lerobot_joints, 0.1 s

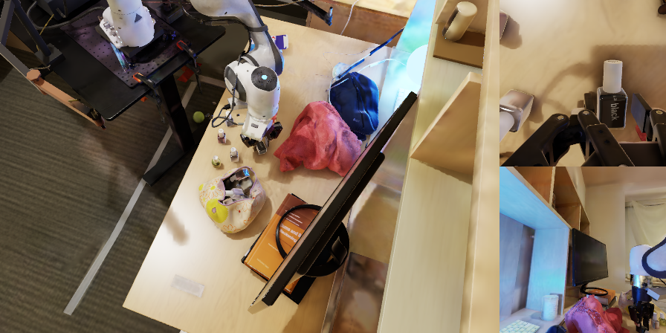R joints 8 46 -11 -98 13 144 17, 659 -31 23, -1 0 -100, 45 89 -1, 42. Camera 1074 -530 1138, -31 33 -89, 74 67 -1
{"j1.pos": 7.5, "j2.pos": 46.3, "j3.pos": -10.8, "j4.pos": -98.5, "j5.pos": 12.5, "j6.pos": 143.5, "j7.pos": 16.6, "grip.pos": 49}

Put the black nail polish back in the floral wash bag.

{"j1.pos": 7.6, "j2.pos": 46.2, "j3.pos": -10.7, "j4.pos": -98.9, "j5.pos": 12.4, "j6.pos": 144.0, "j7.pos": 16.6, "grip.pos": 49}
